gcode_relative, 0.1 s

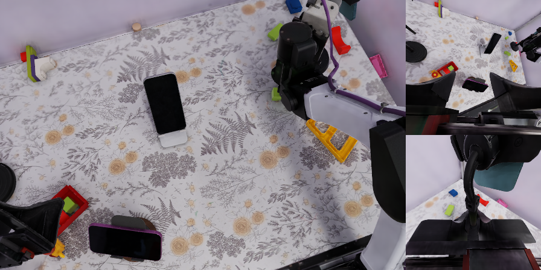R 526 -402 138, 63 -76 -16, -76 -65 9, 17. L 290 226 265, 82 -36 -45, -15 -89 43, 89. Camera 150 -6 772, 32 -10 -94, -31 -95 0

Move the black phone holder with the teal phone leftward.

T1 G91 G1 X3.3 Y7.6 Z0.3 A0.1 B-0.1 C1.0 S0.0
